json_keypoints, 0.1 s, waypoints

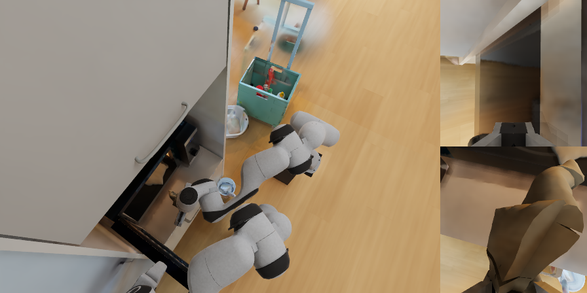R 358 366 566, 19 5 -98, 25 -97 0, 12. L 246 653 726, 0 -56 -83, -1 -83 56, 0. Camera 74 488 1789, 23 -36 -90, -85 -53 0
{"right": {"points": [335.0, 359.7, 683.5, 354.0, 381.1, 565.9, 362.0, 350.2, 565.9]}, "left": {"points": [245.7, 720.4, 826.0, 246.0, 645.1, 732.0, 246.2, 661.7, 720.9]}}

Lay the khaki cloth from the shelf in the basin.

{"right": {"points": [296.5, 260.3, 699.9, 300.6, 271.0, 580.0, 304.3, 251.3, 580.1]}, "left": {"points": [245.8, 720.5, 826.6, 246.2, 645.5, 732.4, 246.3, 662.1, 721.3]}}
